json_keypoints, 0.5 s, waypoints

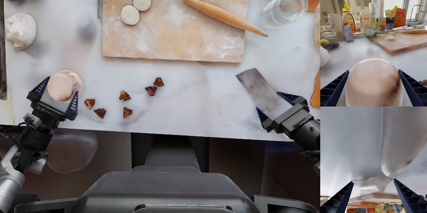R 189 -351 12, 41 31 -86, -61 80 0, 85. L 249 347 45, 89 -46 -5, -46 -89 0, 103. Camera 294 -8 849, -14 3 -99, -1 -100 -3
{"right": {"points": [140.2, -388.6, 115.4, 220.9, -393.4, 12.3, 157.0, -309.5, 12.3]}, "left": {"points": [142.4, 402.5, 50.6, 220.1, 292.4, 44.8, 277.2, 401.8, 45.1]}}

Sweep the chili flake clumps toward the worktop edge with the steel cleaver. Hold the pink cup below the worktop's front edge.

{"right": {"points": [139.8, -389.1, 118.5, 205.6, -373.3, 15.6, 172.1, -329.6, 15.7]}, "left": {"points": [143.0, 403.1, 51.2, 229.5, 310.3, 45.5, 268.4, 383.7, 45.7]}}
